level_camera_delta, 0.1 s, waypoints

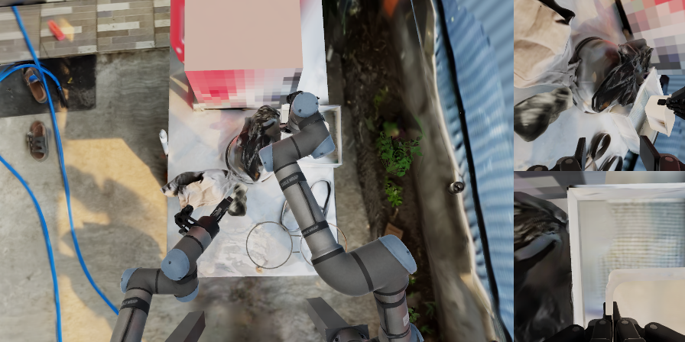R 146 1336 371, 0 100 -1, 100 0 -2, 3. L -99 1248 95, 41 68 61, 42 -73 53, 55. Camera 1468, 0 99 17, 100 0 0

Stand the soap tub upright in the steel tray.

R513564515500501500497 L543564546500501502499
